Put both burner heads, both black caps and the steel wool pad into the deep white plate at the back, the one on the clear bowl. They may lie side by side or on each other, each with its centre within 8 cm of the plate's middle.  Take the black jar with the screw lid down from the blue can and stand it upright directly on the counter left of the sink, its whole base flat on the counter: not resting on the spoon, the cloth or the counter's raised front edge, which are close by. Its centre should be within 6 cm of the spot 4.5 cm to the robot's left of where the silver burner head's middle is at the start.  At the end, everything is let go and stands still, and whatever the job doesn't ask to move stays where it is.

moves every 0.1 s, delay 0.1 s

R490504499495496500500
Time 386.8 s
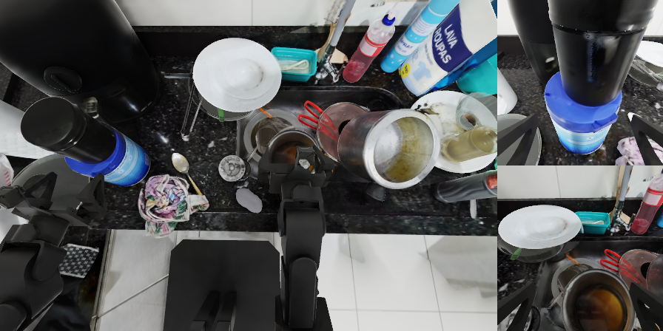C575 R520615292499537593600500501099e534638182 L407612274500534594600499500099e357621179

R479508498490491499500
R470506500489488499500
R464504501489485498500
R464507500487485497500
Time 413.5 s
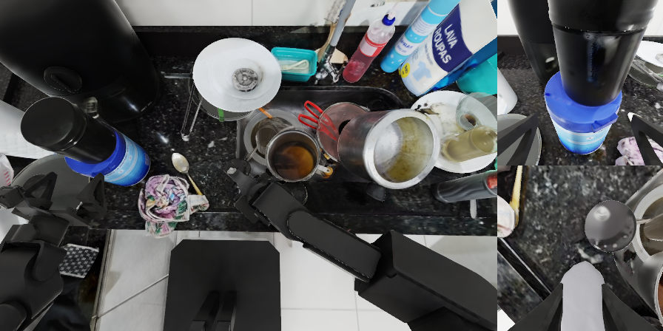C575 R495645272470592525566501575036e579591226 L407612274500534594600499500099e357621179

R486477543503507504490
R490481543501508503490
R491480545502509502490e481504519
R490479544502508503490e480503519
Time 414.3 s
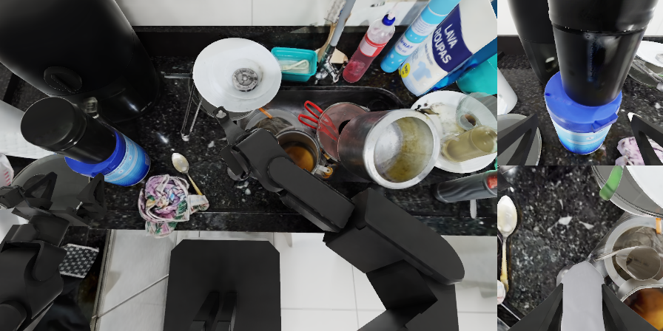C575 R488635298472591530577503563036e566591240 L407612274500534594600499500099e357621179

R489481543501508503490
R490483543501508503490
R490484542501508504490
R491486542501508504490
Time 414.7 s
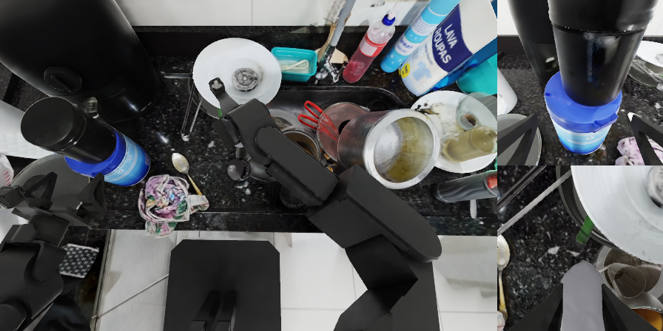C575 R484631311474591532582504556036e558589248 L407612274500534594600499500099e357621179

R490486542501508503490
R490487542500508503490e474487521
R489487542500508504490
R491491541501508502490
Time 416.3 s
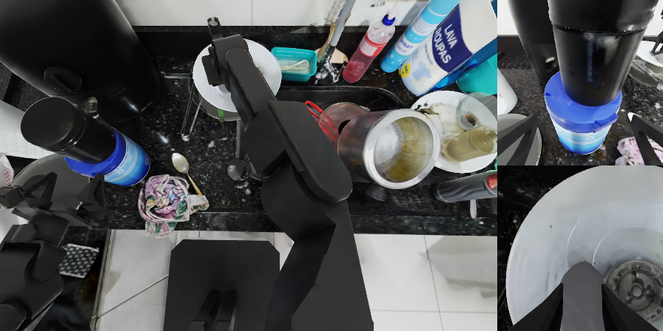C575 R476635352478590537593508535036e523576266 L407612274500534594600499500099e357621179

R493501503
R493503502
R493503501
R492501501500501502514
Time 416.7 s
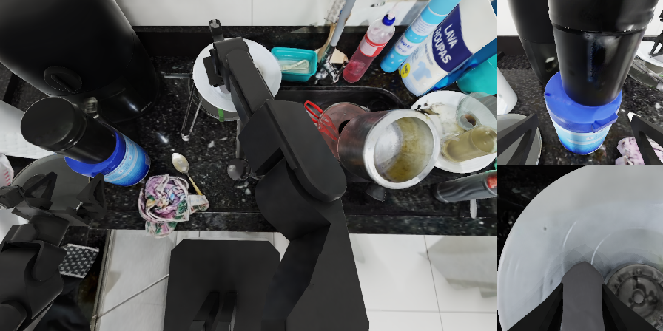C575 R476637353478590538594508534036e521576266 L407612274500534594600499500099e357621179

R492499500500501502514
R492498500500500502512
R492498499
R492498499
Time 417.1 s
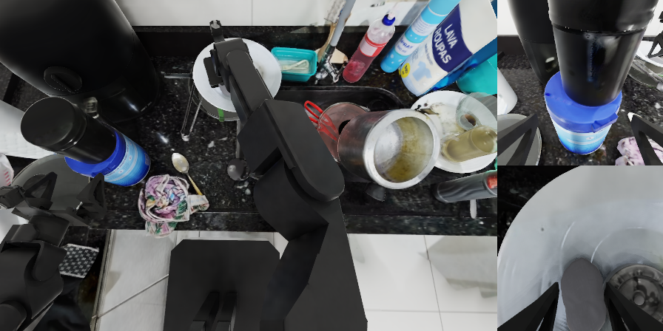C575 R476637353479590538594508534049e520576266 L407612274500534594600499500099e357621179

R492498500
R493499499
R494499499
R498500499
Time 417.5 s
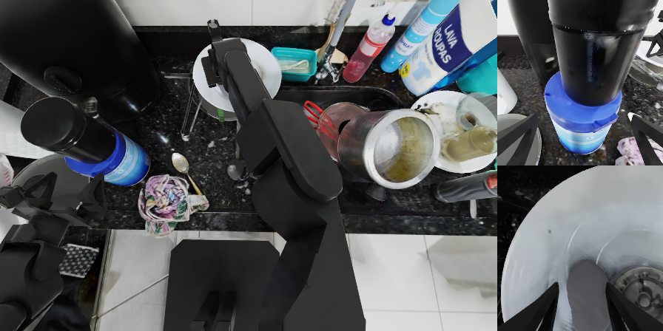C575 R475637353477590538594509534049e520576266 L407612274500534594600499500099e357621179

hold
hold
hold
R502489496
R505480491500499500500
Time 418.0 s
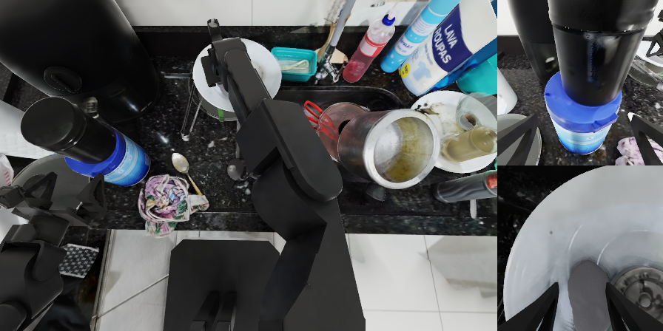C575 R474636353477590538594510534049e521576266 L407612274500534594600499500099e357621179

R507476483501492500500
R513483476501488499500
R510494472501483499500
R505501471500480499500
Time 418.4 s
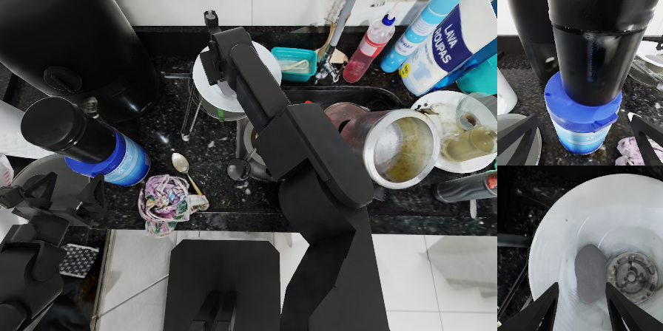C575 R477626347473589536589509544049e532577264 L407612274500534594600499500099e357621179

R504505471500480499540
R507508471500481498540
R510510471499482497529
R509512470499481497510
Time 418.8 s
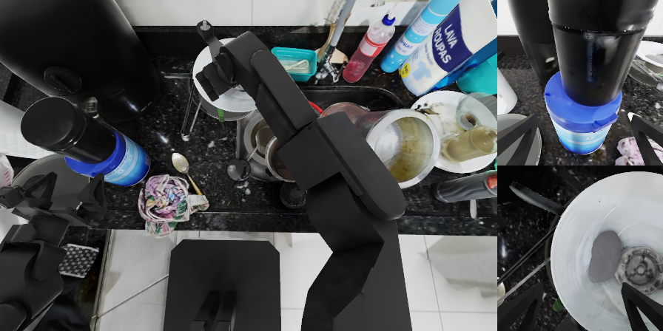C575 R477624337463588530573508568086e543578261 L407612274500534594600499500099e357621179

R508513470499480497500
R510515469499481496500
R511516470499482496500e514506491
R510516469499481496500e513506492
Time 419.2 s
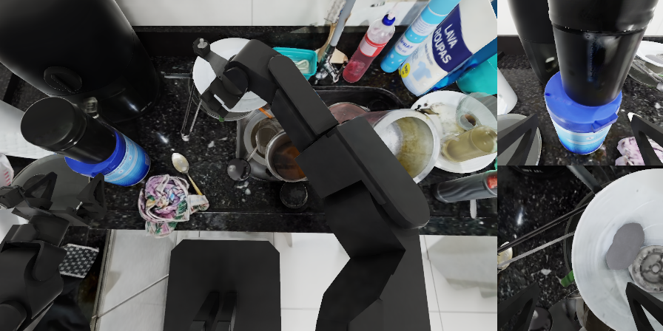C575 R479623327458588520552505585092e549577258 L407612274500534594600499500099e357621179

R509515471499481498500
R511511473500481497500
R513510475500483497500
R511512473500482497500
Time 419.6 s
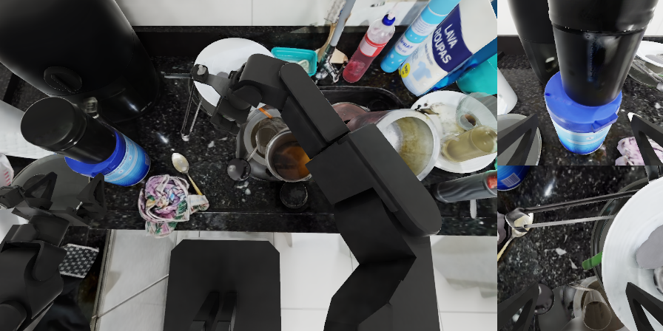C575 R481626316455589508523503597092e553578256 L407612274500534594600499500099e357621179

R510512472500481497500
R511512473500481497500
R512513474500481496500
R513513474500481496500
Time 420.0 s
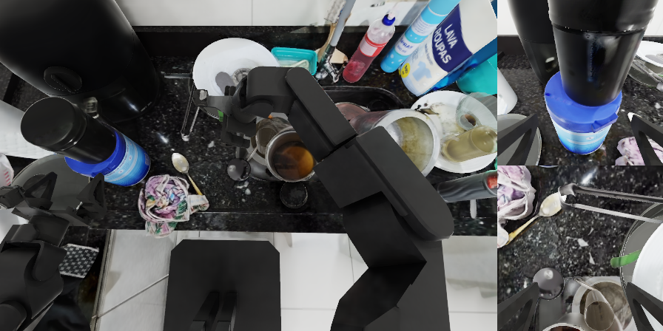C575 R482627307453588498499502600092e556577255 L407612274500534594600499500099e357621179

R512512474500481496500
R512510474500481497500
R512512475501481497500
R512515475501482497500
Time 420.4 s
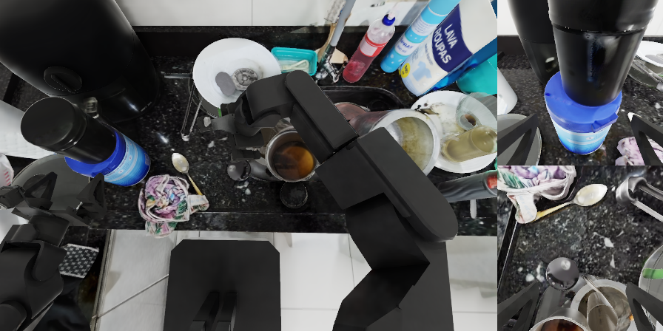C575 R485629297457589487470500596092e556577255 L407612274500534594600499500099e357621179

R508519480500486499500
R505523485499490500500
R500520489498494501500
R497516493498496501500e495507500
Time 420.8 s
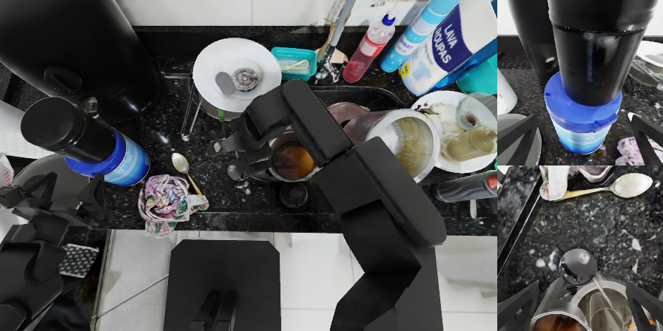C575 R488636290464591480451499587092e556582253 L407612274500534594600499500099e357621179

R499514496498498501500e499498502
R503511497
R504512497500497497500
R503512497500498498500
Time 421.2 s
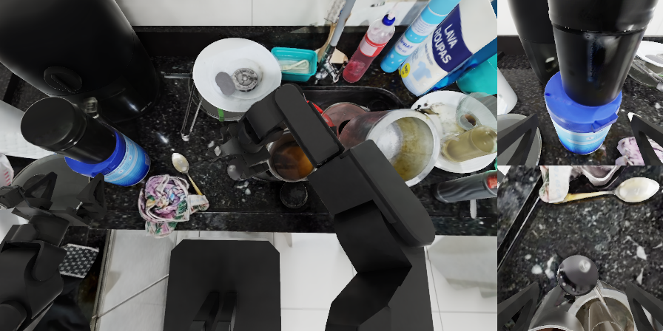C575 R488640290461590479450498587092e555584253 L407612274500534594600499500099e357621179

R501510496499498498500
R500511496499497499500e498497503
R499509496
R500507494500498497500
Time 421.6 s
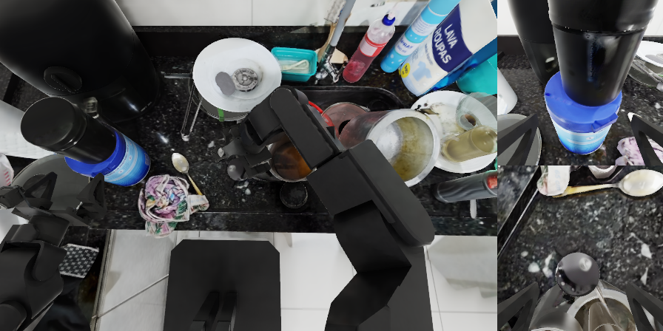C575 R489643290462590478449499586092e555584253 L407612274500534594600499500099e357621179

R500503496
R502504496499498498500
R503503498
R504503499
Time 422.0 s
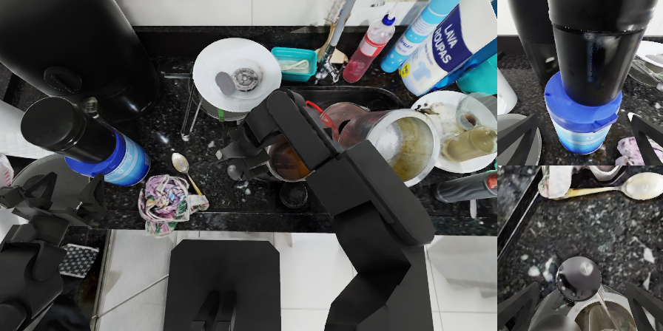C575 R488643289461590478448499585092e554584253 L407612274500534594600499500099e357621179

R502502499
hold
hold
hold
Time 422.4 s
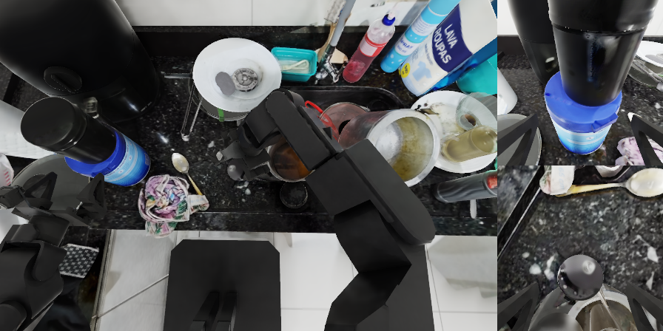C575 R488644289463590478447499585092e554584253 L407612274500534594600499500099e357621179

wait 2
R501507498
R501514496
R500518496
R496520492e499498501
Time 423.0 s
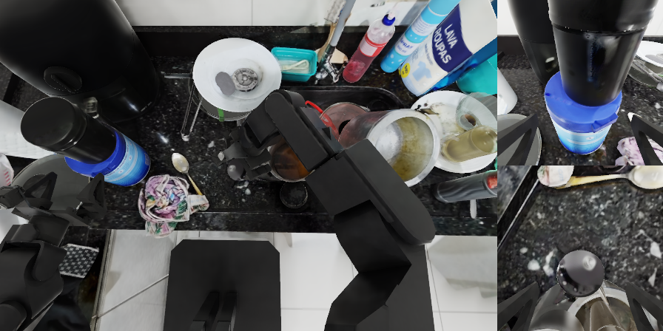C575 R490646289465591479447500585092e554584253 L407612274500534594600499500099e357621179

R493516494e500492504
R504512494500498497500
R506507501
R504507501e501489504
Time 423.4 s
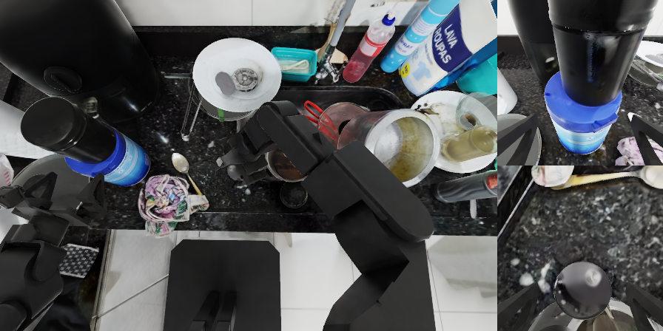C575 R487651287463590477447500585092e553583254 L407612274500534594600499500099e357621179

R503509500e499486506
R506508499
R505504500
R505505500
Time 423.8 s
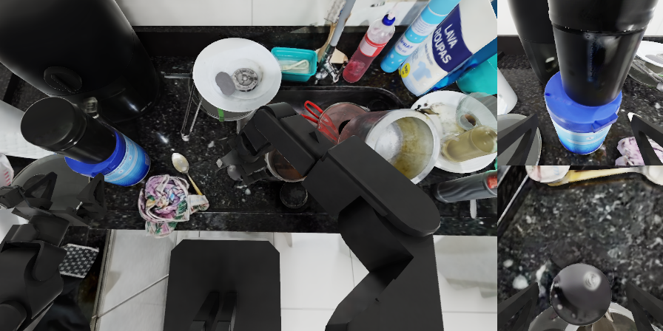C575 R486654288462590477447499585092e552580256 L407612274500534594600499500099e357621179

R504506501e498490505
R504506501e499490505
R507502500
R504501501
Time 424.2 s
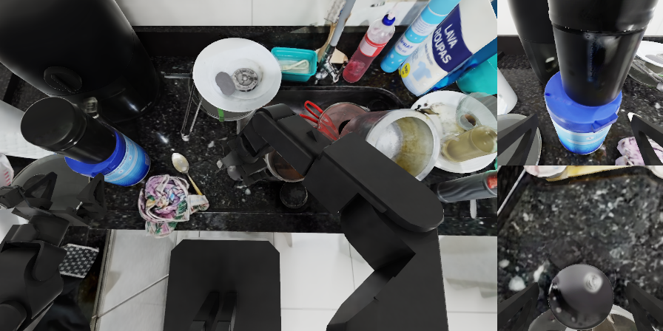C575 R486655288463590478447499585092e552577257 L407612274500534594600499500099e357621179

R504501500
R504501500
R504501500
R503501500
R502501500
hold
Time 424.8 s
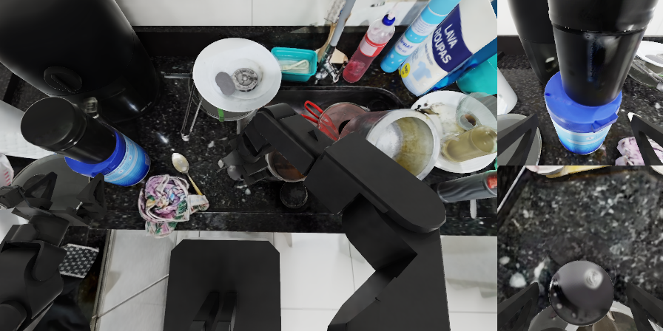C575 R487655288463590478447499585092e552577257 L407612274500534594600499500099e357621179

hold
R500504499
R500507499
R501506499500500500460
R500504498499500499460e497498502
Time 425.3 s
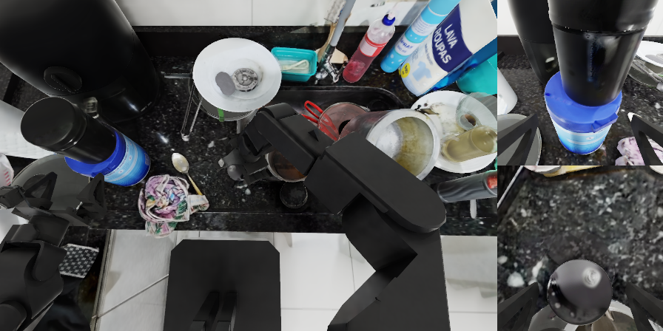C575 R487655289463590478447499585085e552577257 L407612274500534594600499500099e357621179

R500504498499499499472e497498502
R501505497499499499482
R501505498500499498482
R501505497500499498482
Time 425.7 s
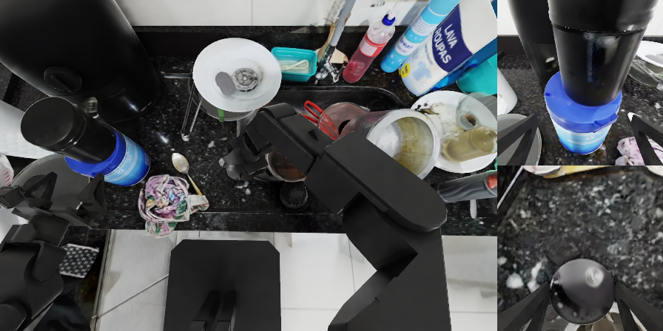C575 R487655289462590478448498585068e552577257 L407612274500534594600499500099e357621179

R500493498
R500482498
R498469501500502501490
R497458509501504502490e511473503
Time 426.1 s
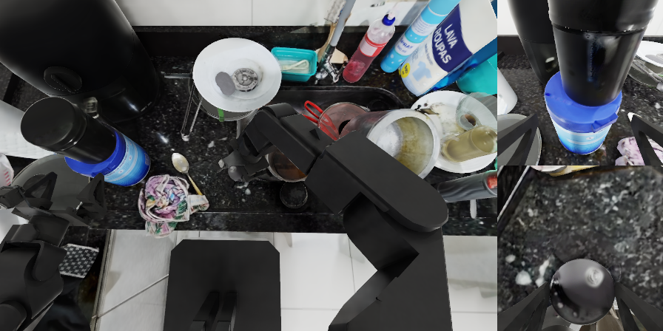C575 R489653286466591475449504586068e553574258 L407612274500534594600499500099e357621179

R497457521503510502490e508468505
R499461528504514500490
R503476524501517500490
R505484523499518500490
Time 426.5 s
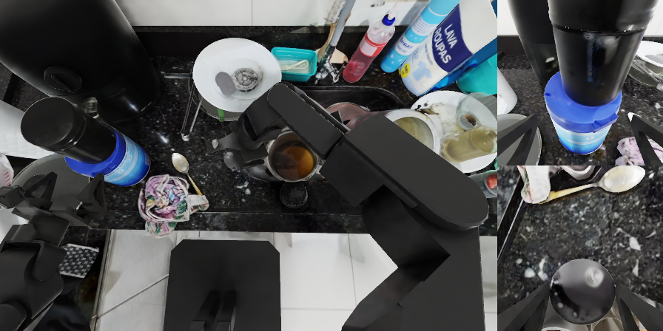C575 R487640293460590483463501593068e555567259 L407612274500534594600499500099e357621179

R505484527500519499490
R504481530501520499490
R503480529501519500490
R504482528500519500490
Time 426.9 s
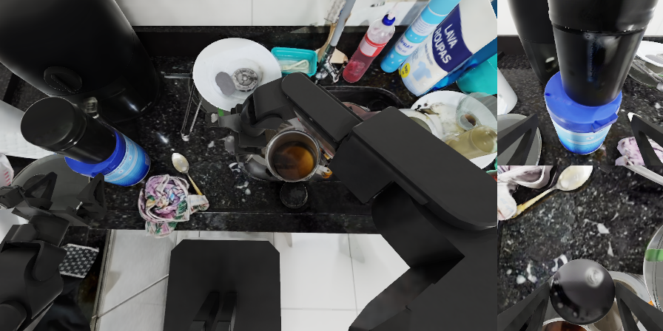C575 R487635303457590493490503599068e556563259 L407612274500534594600499500099e357621179

R504483528500520501490
R503484529501520501490
R503485529500519501490
R501484530501519502490
